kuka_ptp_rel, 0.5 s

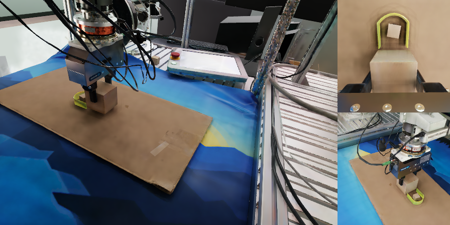R joints -8 -79 103 -115 -89 -98, 541 35 62, 0 0 -100, 100 1 0, 58. Camera 178 -288 354, 77 26 -58, 40 -91 12

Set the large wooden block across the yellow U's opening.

PTP_REL {A1 0.20, A2 0.48, A3 -0.14, A4 -0.06, A5 -0.36, A6 0.23}
GRIP(71.8)
